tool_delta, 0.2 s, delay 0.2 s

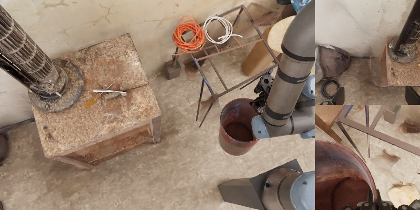R 389 1183 326, -31 95 9, 57 11 82, 7. L -479 539 26, -19 88 43, 93 1 38, 88. Camera 1050, 0 97 26, 100 0 0

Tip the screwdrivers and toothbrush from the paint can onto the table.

R433534666495516503494
